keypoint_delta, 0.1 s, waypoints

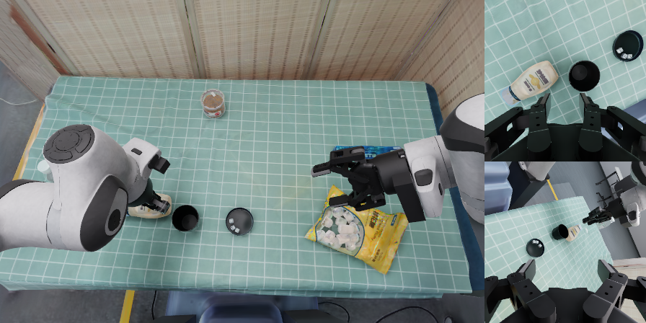R 159 549 168, -82 57 -4, -52 -71 48, 85. L -222 674 168, 6 100 -1, 88 -6 -48, 40. Camera 858, -1 92 38, 100 1 0

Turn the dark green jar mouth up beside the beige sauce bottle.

R500501500501502499498494502 L500500503502500496493500498
